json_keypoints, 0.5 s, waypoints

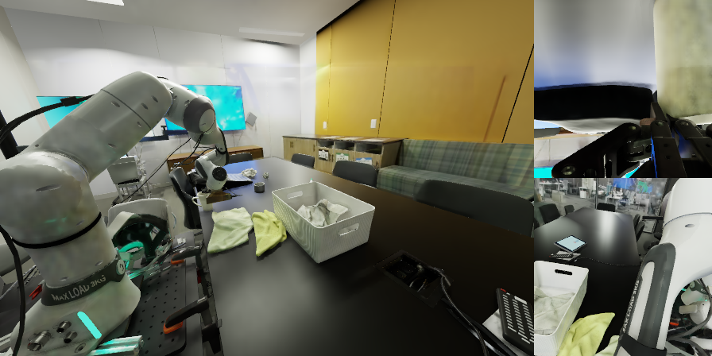R 312 644 112, -12 83 -55, -99 -9 8, 4. Camera 266 -441 509, 36 88 -30, 92 -39 -6
{"arm": {"points": [326.5, 544.5, 178.2, 324.2, 644.7, 111.1, 300.0, 642.5, 113.0]}}

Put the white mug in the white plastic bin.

{"arm": {"points": [328.7, 519.3, 205.9, 324.4, 619.5, 139.3, 304.5, 617.7, 140.9]}}
